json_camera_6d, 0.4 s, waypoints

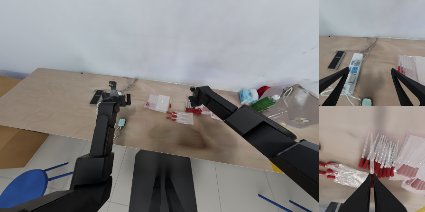R 252 0 662, 2 50 86, 99 -16 7, 5. L -243 -67 555, -8 -46 88, 99 4 12, 99. Base. Camera 643, -1 -50 -87
{"right": {"position": [0.252, 0.000, 0.662], "rotation": [-0.169, -0.850, 0.499, 0.985, -0.156, 0.068], "gripper": 0.005}, "left": {"position": [-0.243, -0.067, 0.555], "rotation": [0.089, -0.887, -0.452, 0.993, 0.041, 0.115], "gripper": 0.099}, "base": [0.000, 0.000, 0.000]}

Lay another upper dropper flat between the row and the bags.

{"right": {"position": [0.153, -0.024, 0.687], "rotation": [0.100, -0.891, 0.444, 0.995, 0.078, -0.068], "gripper": 0.002}, "left": {"position": [-0.243, -0.068, 0.555], "rotation": [0.087, -0.887, -0.453, 0.993, 0.039, 0.115], "gripper": 0.099}, "base": [0.000, 0.000, 0.000]}
